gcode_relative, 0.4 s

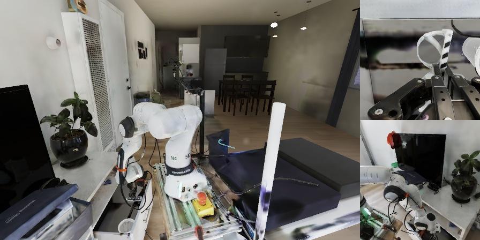R 218 -451 255, -5 6 -100, 32 95 4, 9. Camera 170 668 1247, -25 -91 -33, -96 26 0

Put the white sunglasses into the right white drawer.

G91 G1 X-0.5 Y-0.2 Z-14.6 A0.0 B0.0 C0.0 S0.2
